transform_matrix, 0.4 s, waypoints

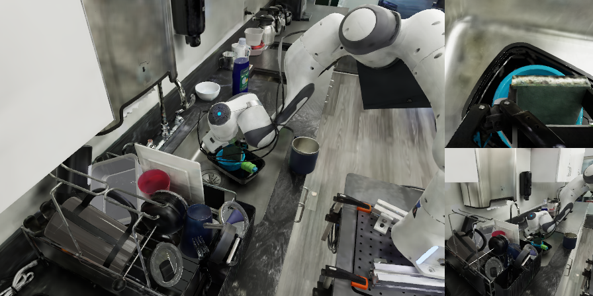R 622 -285 -50, 8 -57 -82, -99 -16 2, 72. Camera 308 590 705, 29 -71 -63, -92 -38 0
matrix: 0.142 -0.987 0.079 0.622 -0.805 -0.161 -0.571 -0.285 0.576 0.018 -0.817 -0.050; gripper: 0.072

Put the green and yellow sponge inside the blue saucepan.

matrix: 0.120 -0.989 0.085 0.628 -0.790 -0.147 -0.595 -0.285 0.601 0.004 -0.799 -0.071; gripper: 0.031
